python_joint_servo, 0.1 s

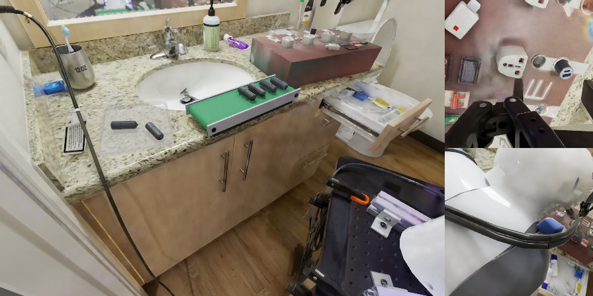R joints -68 21 11 -98 -11 136 61, 625 373 198, 28 10 -96, 38 90 20, 55. Camera -309 314 354, 65 30 -70, 45 -89 4
arm.servo_j([-1.180, 0.369, 0.185, -1.714, -0.192, 2.371, 1.057])
arm.gripper.move(0.055)

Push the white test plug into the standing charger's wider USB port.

arm.servo_j([-1.289, 0.346, 0.222, -1.705, 0.051, 2.277, 0.990])
